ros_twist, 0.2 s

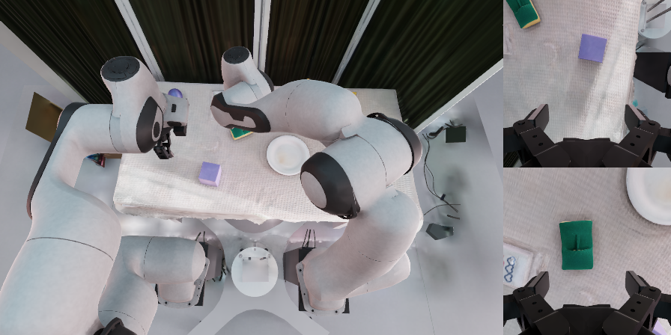R 513 72 147, -1 0 -100, -89 -45 1, 85. L 332 257 317, 2 -2 -100, -100 -3 -2, 85. Camera -1 10 1060, 33 1 -94, 5 -100 1

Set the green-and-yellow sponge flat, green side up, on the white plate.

right_twist: {linear: {x: 0.011, y: 0.014, z: -0.028}, angular: {x: -0.02, y: -0.01, z: 0.06}}
right_gripper: {position: 0.085}
left_twist: {linear: {x: 0.000, y: 0.000, z: 0.000}, angular: {x: 0.00, y: 0.00, z: 0.00}}
left_gripper: {position: 0.085}
